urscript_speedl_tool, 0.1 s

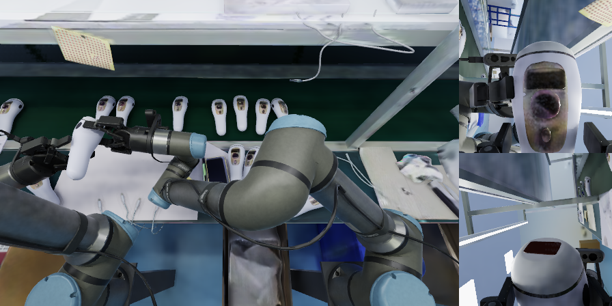R -387 477 323, -99 -17 5, -17 98 -10, 68. L -398 476 276, 91 -24 33, -26 -97 2, 72. Camera 757, 1 88 48, 100 -1 0

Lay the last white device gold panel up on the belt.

speedl(in_tool([0.000, 0.000, 0.000, 0.00, 0.00, 0.00]), a=5) # right
rq_move(171) # right
speedl(in_tool([-0.001, -0.001, -0.010, 0.00, 0.00, 0.00]), a=5) # left
rq_move(164) # left
